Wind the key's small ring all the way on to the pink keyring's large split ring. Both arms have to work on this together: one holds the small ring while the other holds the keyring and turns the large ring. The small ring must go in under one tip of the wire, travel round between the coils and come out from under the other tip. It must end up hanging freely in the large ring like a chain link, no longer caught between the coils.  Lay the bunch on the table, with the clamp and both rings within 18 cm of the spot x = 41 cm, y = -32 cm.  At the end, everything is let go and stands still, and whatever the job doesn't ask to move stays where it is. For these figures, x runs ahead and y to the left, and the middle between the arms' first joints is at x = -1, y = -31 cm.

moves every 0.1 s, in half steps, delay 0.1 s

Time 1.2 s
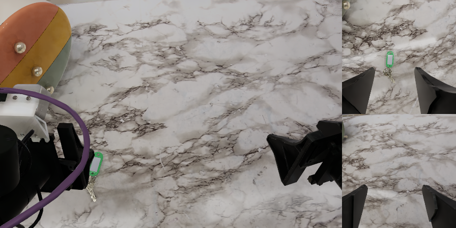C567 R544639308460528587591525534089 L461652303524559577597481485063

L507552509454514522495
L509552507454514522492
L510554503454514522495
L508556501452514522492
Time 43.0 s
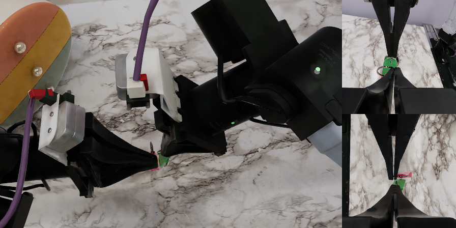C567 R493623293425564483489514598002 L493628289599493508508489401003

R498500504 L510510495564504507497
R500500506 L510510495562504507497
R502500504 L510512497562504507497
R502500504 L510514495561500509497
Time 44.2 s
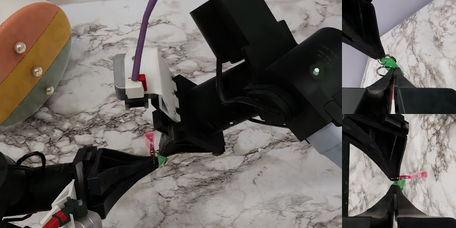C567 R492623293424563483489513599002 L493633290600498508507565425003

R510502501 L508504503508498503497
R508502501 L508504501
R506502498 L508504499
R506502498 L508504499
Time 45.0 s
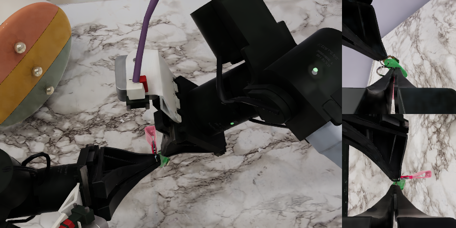C567 R493624293425564483489514598002 L494633291600499510508569428003

R500494498
R500494498
R500494498
R500494498
R500494498
R500494498
R500496498
hold
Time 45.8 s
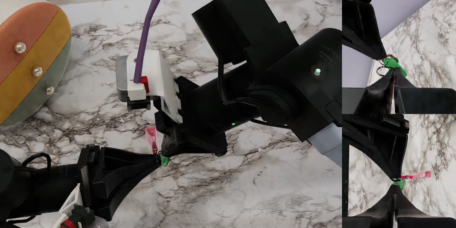C567 R493623293425564483489513599002 L494633291600499510507569428003

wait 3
R500500506502500500499 L500500502486500497497
R499500514504498500499 L500498500474500496497
R499500512 L500496500460502493497
R499498512 L500492502452502492497
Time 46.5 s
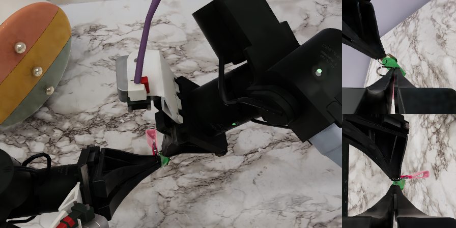C567 R493623293425564483489512599002 L494633290600499510508565425003

R499502512 L500488504449504490497
R497502510 L502484506447504490497
R497502510 L499478510447504490497
R497504510 L497474510449504490497
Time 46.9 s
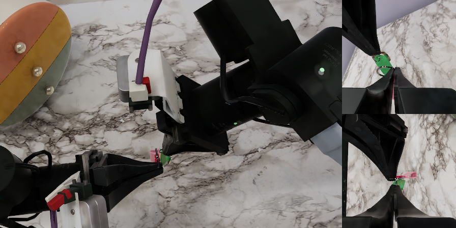C567 R494623293425564484488511599002 L495634288600498509509545411003

R497504510 L497474510449504490497
R497510508 L497476510449504490497
R498512506 L499476512447504490497
R498512504 L497476512449504490497
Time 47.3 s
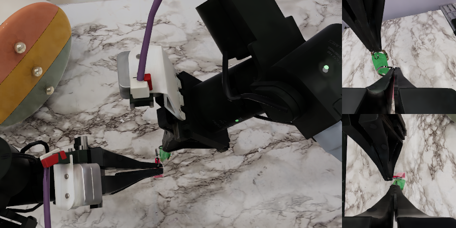C567 R493622294424564484488510599002 L495632287600497509509521403003

R498508502 L497474512449504490497
L497474512449504490497
L497474514449504490497
L497474514451504490497
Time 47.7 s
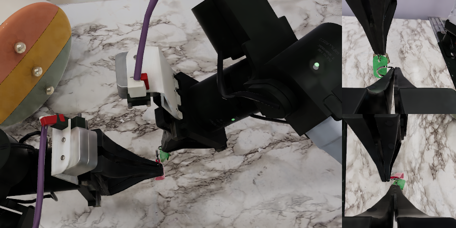C567 R493623294425564484488511599002 L495631287600495509509494401003

L495474516450504492497
L495474514450504492497
R498496498 L497474514460502493497
R496496500 L497478512470502494497
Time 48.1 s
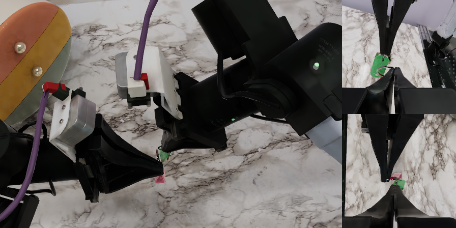C567 R493623294425564484488511599002 L495629287599495509507470405003

R496498500 L497480512484500495497
R494498498 L497480514494500496497
R494502498 L495480516
R492502497 L495482516506500498497
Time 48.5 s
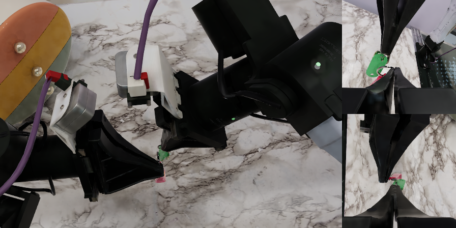C567 R493623294425564484488511599002 L495628287599494509506459409003

R494502500 L495484516508500499497
R494502502 L497486514508500499497
R496502502 L497492508
R496502502 L500496504
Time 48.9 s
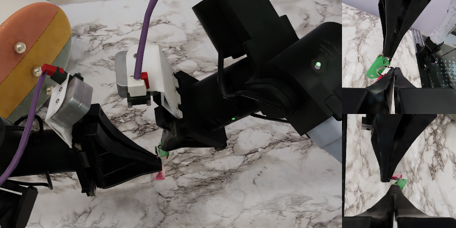C567 R493623294425564484488511599002 L495626288599493509506461408003

R496502502
R496502500
R496502500
R496504500
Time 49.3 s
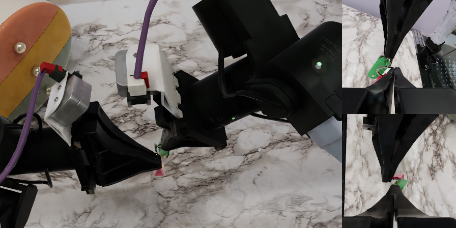C567 R493623295425564484488511599002 L495626289599493509506462408003

R496504500
R496504500
R496502502
R496502502
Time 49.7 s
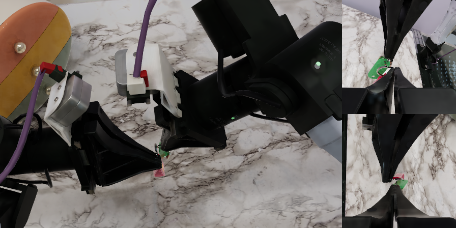C567 R493623295425564484489512599002 L495626289599493509506462408003

hold
hold
hold
hold
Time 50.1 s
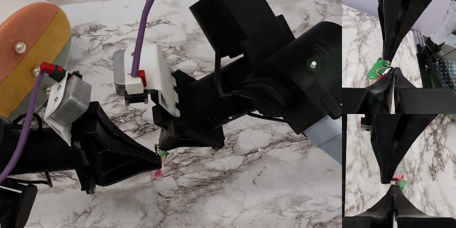C567 R492623295425564484489512599002 L495626289599493509506462408003

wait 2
R502498498 L500502502
R504498498 L500502504
R504498498 L499500508496500498497
R504498498 L499500510
R502498498 L499500510
R500498496 L498498506
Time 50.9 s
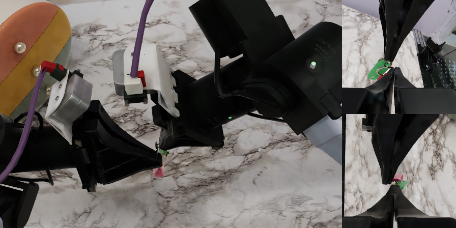C567 R492623295425564485489511599002 L495626290599493509505462407003

R498498496 L498498504
R498496496 L498498504
R498496496 L498498504
R498498496 L498498504
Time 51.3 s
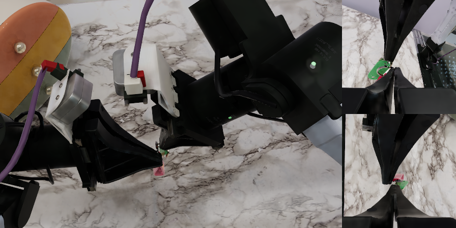C567 R493624295425564485489511599002 L495626290599492508505462407003

R498496496
R498498496
R498498496
R498498496
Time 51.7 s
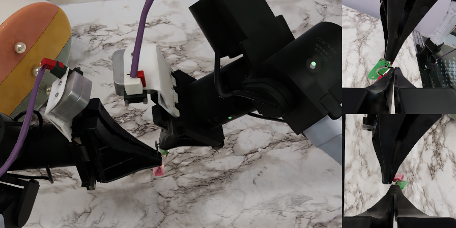C567 R492624295425564485489511599002 L495626290599492508504461408003

R498496496
R498498496
R498498498
R498498498
R498498498
R498498498
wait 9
L500502498508500503497
L500502496518500503497
L500504494532500505497
R498498498 L501502490542500505497
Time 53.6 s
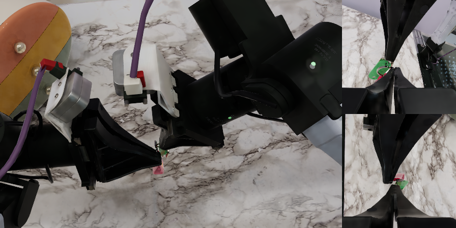C567 R493624295425565485489511599002 L494627290599492508505464407003

R496498496 L501502486548500506497
R496496496 L501502484552498504497
R498498496 L502504480556498505497
R498500496 L502506480556500505497
